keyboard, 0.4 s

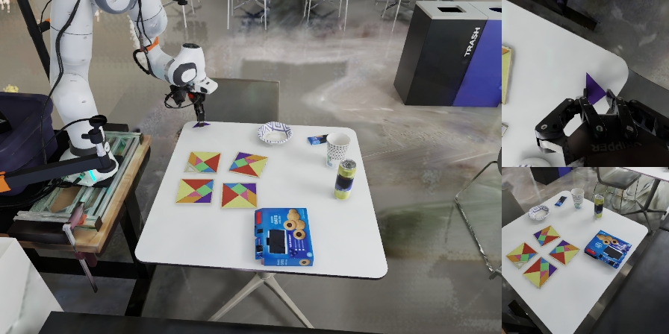R -224 886 1338, 1 100 0, -30 0 95, 41. Camera 920, 0 65 76, 100 0 0

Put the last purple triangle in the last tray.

> x3
